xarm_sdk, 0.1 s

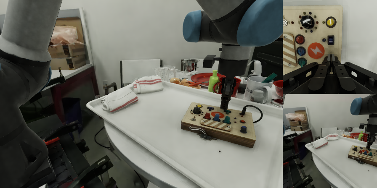R 577 -209 65, -1 0 -100, 95 31 -1, 1. Camera 80 -363 313, 59 70 -40, 75 -66 -6
arm.set_servo_cartesian([576.6, -209.3, 64.9, -179.7, -0.3, 108.3])
arm.set_gripper_position(12)

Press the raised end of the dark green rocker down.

arm.set_servo_cartesian([576.8, -209.4, 62.2, -179.7, -0.3, 108.4])
arm.set_gripper_position(0)
